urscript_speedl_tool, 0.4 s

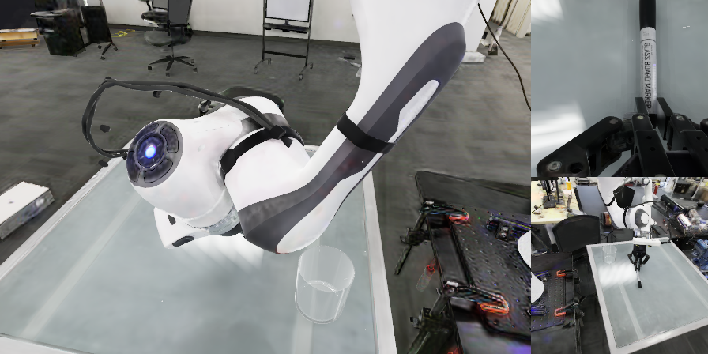R -19 452 437, 25 82 51, 90 -1 -43, 15. Camera 467, 2 60 80, 100 -3 0

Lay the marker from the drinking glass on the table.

speedl(in_tool([0.016, 0.004, -0.017, -0.02, 0.04, 0.00]), a=5)
rq_move(97)
